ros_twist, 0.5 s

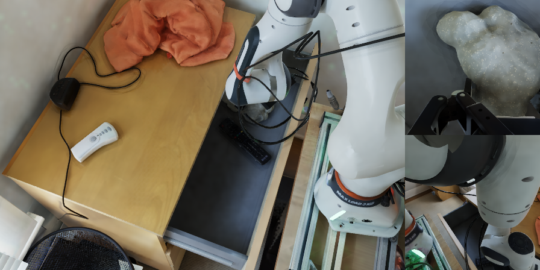R 325 -335 -196, 9 -3 -100, 38 93 1, 69. Camera 226 430 1001, 15 -44 -89, -94 -33 0

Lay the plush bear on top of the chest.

twist: {linear: {x: -0.051, y: 0.107, z: 0.062}, angular: {x: -0.05, y: 0.02, z: 0.44}}
gripper: {position: 0.029}
